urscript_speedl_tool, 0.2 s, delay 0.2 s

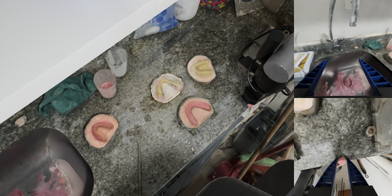R 338 898 376, -2 100 3, 87 0 49, 28. L -401 779 30, -44 25 86, 89 -1 46, 102. Camera 1093, 0 92 40, 100 0 0

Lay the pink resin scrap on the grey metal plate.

speedl(in_tool([-0.002, 0.001, -0.101, 0.00, 0.00, 0.00]), a=5) # right
rq_move(222) # right
speedl(in_tool([0.000, 0.000, 0.000, 0.00, 0.00, 0.00]), a=5) # left
rq_move(0) # left
